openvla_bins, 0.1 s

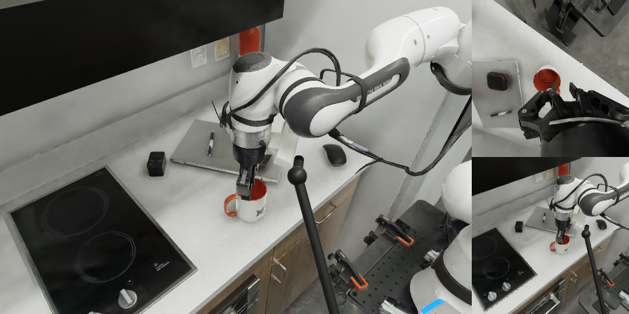R 31 82 818, 0 74 67, -26 65 -72, 36. Camera 741, 0 -74 -67

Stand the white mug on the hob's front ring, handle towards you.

128 135 135 128 128 128 113
